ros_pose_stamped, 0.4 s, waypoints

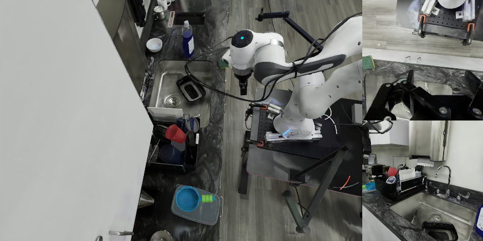R 296 6 463, -13 -20 -97, -17 97 -18, 88. Camera 352 660 1324, 19 -42 -88, -97 -24 -10
pose: {position: {x: 0.2963, y: 0.0056, z: 0.4628}, orientation: {x: 0.081, y: -0.989, z: 0.096, w: 0.074}}
gripper: {position: 0.0880}

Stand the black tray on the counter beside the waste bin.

pose: {position: {x: 0.3290, y: -0.0088, z: 0.4366}, orientation: {x: 0.039, y: -0.992, z: 0.104, w: 0.065}}
gripper: {position: 0.0452}
